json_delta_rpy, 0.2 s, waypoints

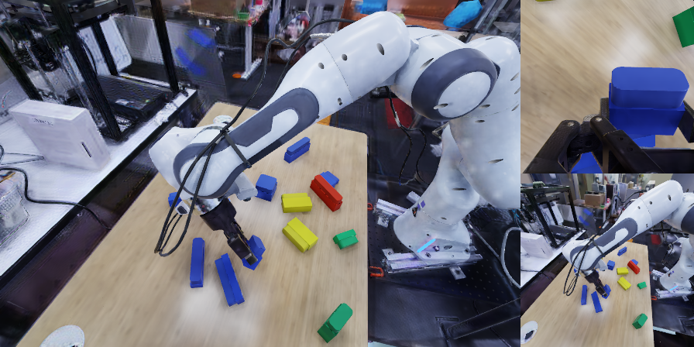R 511 221 101, -59 22 -78, -37 78 50, 63. Camera 467 513 693, 7 -69 -72, -98 -16 5

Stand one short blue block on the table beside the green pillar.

{"arm": {"position": {"x": -25.1, "y": 7.4, "z": -2.7}, "rotation": {"roll": -7.3, "pitch": 6.3, "yaw": -10.9}, "grip": 0.27}}
